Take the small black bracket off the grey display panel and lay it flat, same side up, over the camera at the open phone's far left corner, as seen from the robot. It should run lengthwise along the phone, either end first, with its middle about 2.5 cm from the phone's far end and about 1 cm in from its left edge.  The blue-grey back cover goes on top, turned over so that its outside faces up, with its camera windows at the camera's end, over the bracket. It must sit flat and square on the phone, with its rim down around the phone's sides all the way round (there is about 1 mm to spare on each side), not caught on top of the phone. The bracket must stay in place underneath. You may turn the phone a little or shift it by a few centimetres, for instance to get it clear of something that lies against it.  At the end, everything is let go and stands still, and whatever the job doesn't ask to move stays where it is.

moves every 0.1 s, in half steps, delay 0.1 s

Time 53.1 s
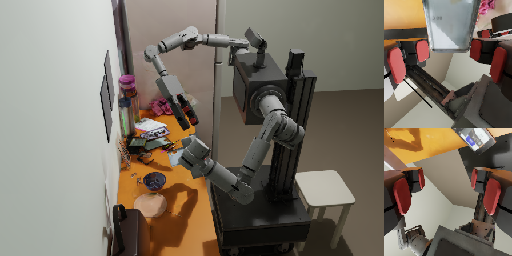C534 R498762644547571448538537585106e499675745 L511770598513551585474419553063e553750505

R497486477494502499500 L494490497508496499500
R495486477494502499500 L494488497510498501500
R495486475494502501500 L496488496510498501500
R493486475492502501500 L496488496510496501500
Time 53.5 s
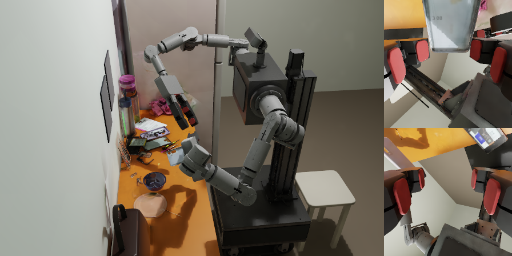C534 R497759640546569444540540582106e498675745 L510767598511546588473416547063e555752505

R493486475492502501500 L494488495510496501500
R493486475492502501500 L494488495510498499500
R493486475494504501500 L494488495508498499500
R493486475494504501500 L496488496508496501500
